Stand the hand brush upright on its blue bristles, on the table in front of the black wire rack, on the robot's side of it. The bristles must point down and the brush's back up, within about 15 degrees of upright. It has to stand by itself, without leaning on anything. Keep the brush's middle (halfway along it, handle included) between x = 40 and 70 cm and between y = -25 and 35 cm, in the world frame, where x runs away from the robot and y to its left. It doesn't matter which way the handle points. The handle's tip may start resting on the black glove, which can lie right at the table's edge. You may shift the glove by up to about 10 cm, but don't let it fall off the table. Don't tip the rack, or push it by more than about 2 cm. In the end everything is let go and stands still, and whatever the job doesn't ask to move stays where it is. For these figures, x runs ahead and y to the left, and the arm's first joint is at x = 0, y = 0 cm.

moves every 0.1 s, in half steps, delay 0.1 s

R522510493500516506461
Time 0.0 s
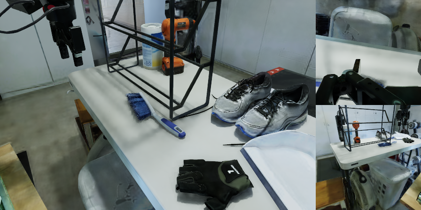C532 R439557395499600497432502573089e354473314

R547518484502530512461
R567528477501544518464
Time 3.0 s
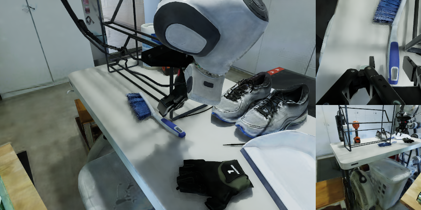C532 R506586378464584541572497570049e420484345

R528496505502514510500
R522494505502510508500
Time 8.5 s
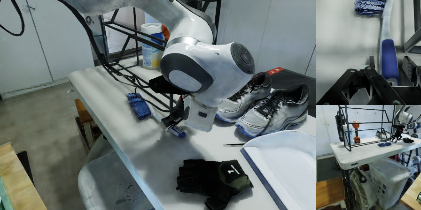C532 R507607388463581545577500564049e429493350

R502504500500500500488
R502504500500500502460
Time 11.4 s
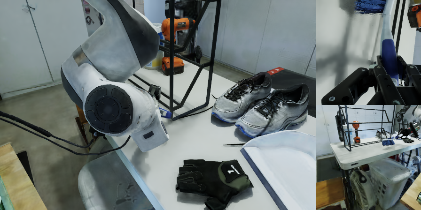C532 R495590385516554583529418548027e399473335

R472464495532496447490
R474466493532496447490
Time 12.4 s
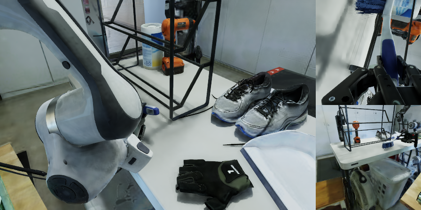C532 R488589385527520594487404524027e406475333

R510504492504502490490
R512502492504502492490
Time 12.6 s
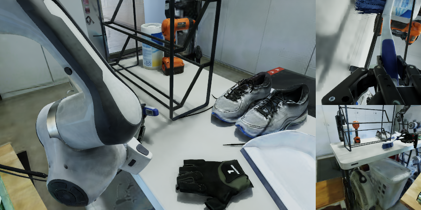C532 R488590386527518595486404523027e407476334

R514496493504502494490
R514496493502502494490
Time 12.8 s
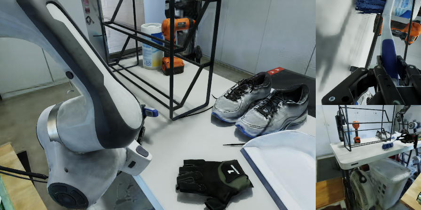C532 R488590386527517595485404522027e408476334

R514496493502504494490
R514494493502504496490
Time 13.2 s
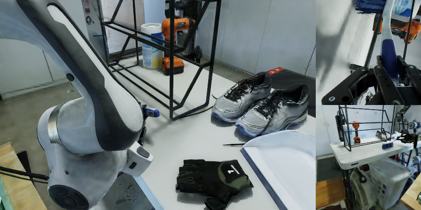C532 R489590385528517595484404522027e409477334

hold
hold
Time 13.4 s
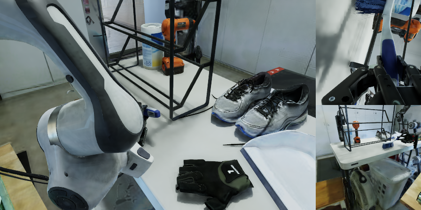C532 R490590384529516594484404521027e409477334

hold
hold
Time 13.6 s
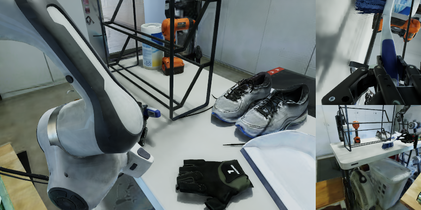C532 R490590384529516594484404521027e409477334

hold
hold
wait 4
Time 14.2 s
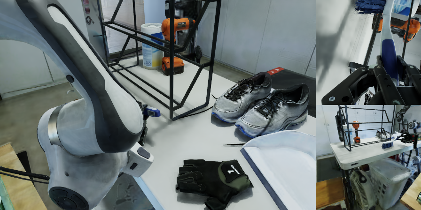C532 R490590385529516595484404521027e409477334

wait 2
R500500500498500500525
R500500500500500500525
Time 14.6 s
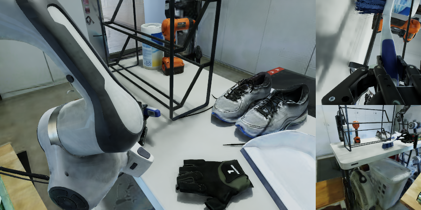C532 R490590385529516595484404521027e409477334

R500500500500500500525
R500500500500500500517
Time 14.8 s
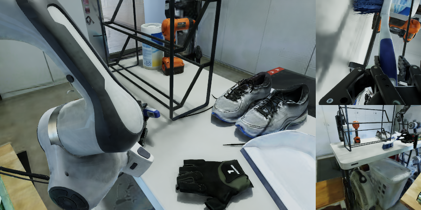C532 R490590385529516595484404521039e409477334

R500500500498500500508
hold
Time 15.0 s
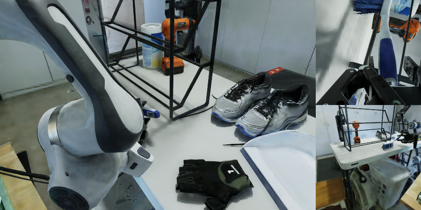C532 R490590385529516595484404521052e409477334

hold
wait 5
R493498478
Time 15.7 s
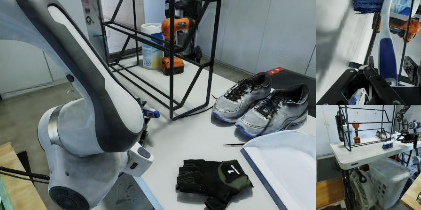C532 R490590385529516594483404521052e409477334

R486492457
R477482433500498500510
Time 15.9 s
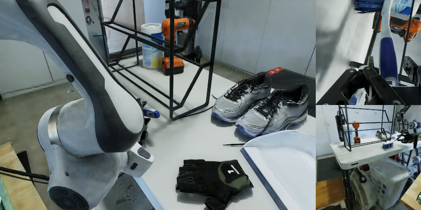C532 R490590384529516594484404522052e409477334

R467470419502498500510
R469468433504498500508
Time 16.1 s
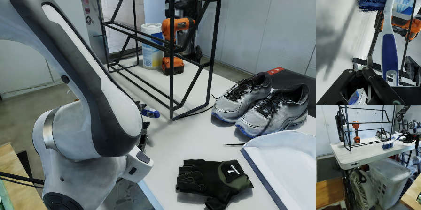C532 R489590379529518594483404524058e409476333

R466450439506500502527
R464436446506498502527
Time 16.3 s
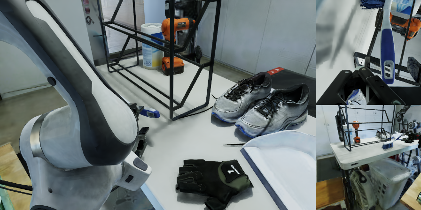C532 R489588373530518594482405524062e407476331

R464416456508498504527
R465402465508498502517
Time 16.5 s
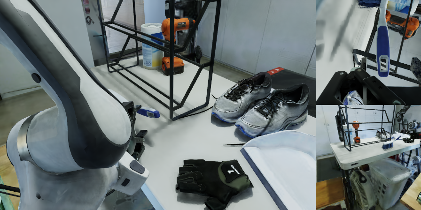C532 R488585369529519594482405524076e404474329

R469420479508498502508
R470446491506498502500
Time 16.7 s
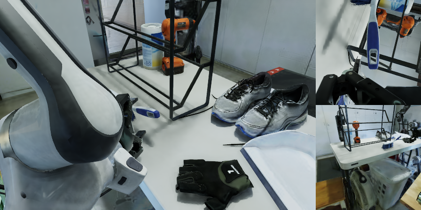C532 R487579366530518594482405524089e398473327

R472474497504498504500
R474492499504498506500
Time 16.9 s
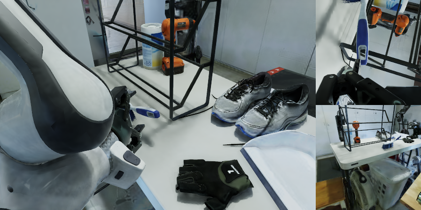C532 R487575366530516594481404523089e394471326

R478502497502498506500
R480502497
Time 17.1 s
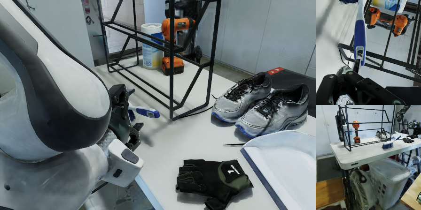C532 R486574366529516594482404522089e393471326

R484498495
R490494498
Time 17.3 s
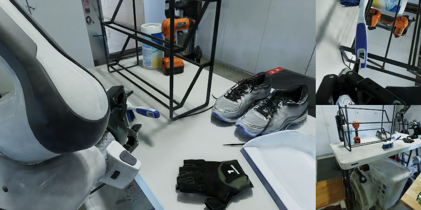C532 R485575366529517594483404522089e393471326

R494492500
R498494504
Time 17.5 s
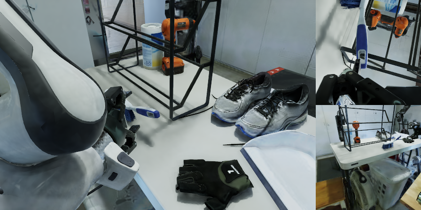C532 R484575365529517594484404522089e393471326

R498496504
hold
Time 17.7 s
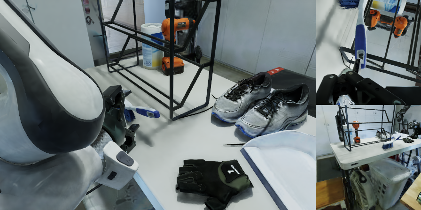C532 R484574365529517594484404522089e392471326

hold
hold
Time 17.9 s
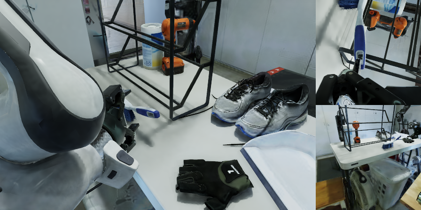C532 R484574366529517594484404522089e392471326

hold
hold
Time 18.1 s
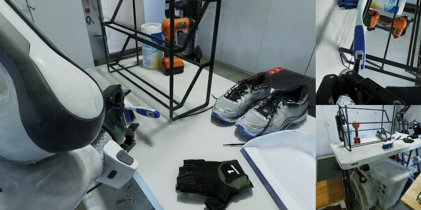C532 R484574366529516594483404522089e392471326

hold
hold
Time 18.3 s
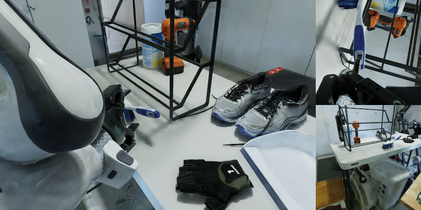C532 R484574366529516594483404522089e392471326

hold
hold
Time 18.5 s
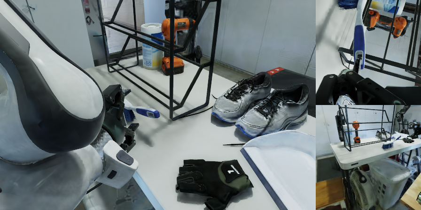C532 R484574366529516594483404522089e392471326

hold
hold
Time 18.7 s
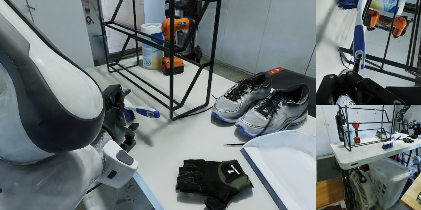C532 R484574366529516594483404522089e392471326

hold
hold
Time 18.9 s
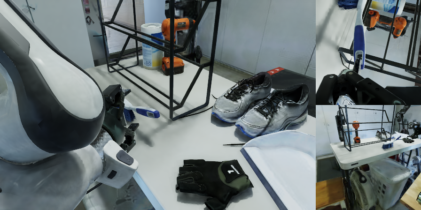C532 R484574366529516594483404522089e392471326

hold
hold
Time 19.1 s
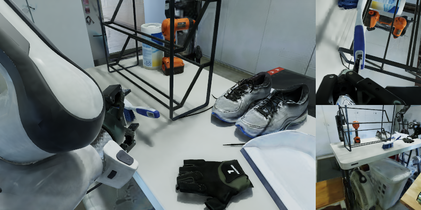C532 R484574366529516594483404522089e392471326

done
